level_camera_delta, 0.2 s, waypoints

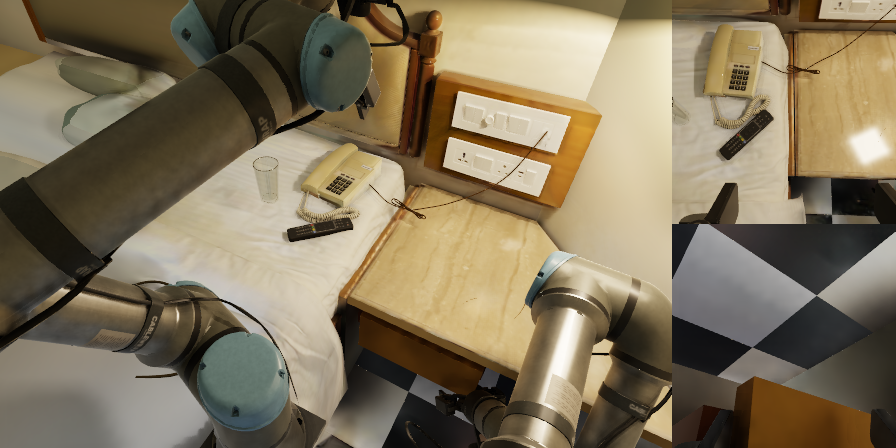R 302 1041 532, -12 72 68, -99 0 -17, 87. L 7 357 671, 22 88 42, 88 1 -47, 88. Camera 1047, 0 68 74, 100 0 0

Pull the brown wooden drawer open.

R476494465495502499500
